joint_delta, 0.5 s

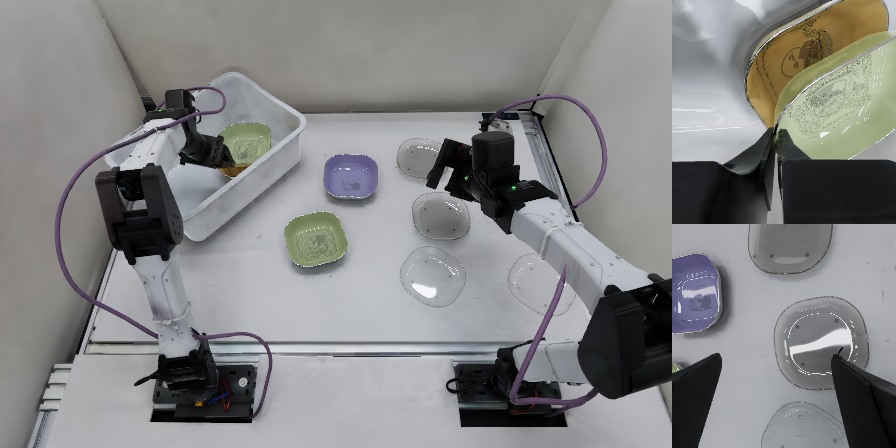R joints 15 79 57 -15 8 27, 384 -211 182, 80 6 -59, -14 -95 -29, 83. L joints 7 129 109 -47 6 -70, 519 313 88, 40 -7 -91, 89 -23 40, 4. Camera -124 22 856, 51 2 -86, 0 -100 -2

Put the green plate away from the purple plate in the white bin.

L497528503513475500496
